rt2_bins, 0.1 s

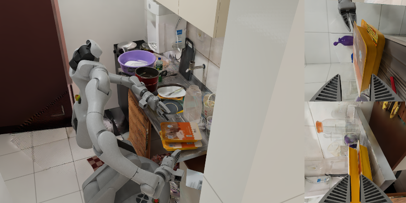R 346 -415 82, 73 66 -17, -13 -10 -99, 19. L 420 -99 105, 26 -95 -14, -4 14 -99, 61. Camera -221 -1446 1234, 30 77 -56, 93 -37 0

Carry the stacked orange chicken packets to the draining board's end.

0 129 128 129 128 127 128 212 128 128 128 128 128 128 123
